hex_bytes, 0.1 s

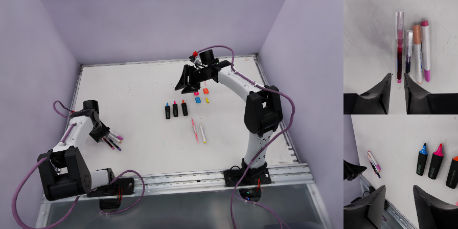R 28 722 541, -74 64 21, 67 73 12, 45. L -347 827 336, -26 95 17, 66 5 75, 20. Camera 889, -2 87 48, 100 2 0

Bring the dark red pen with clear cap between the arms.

8008008008008008007C380B7EB821800800800C85
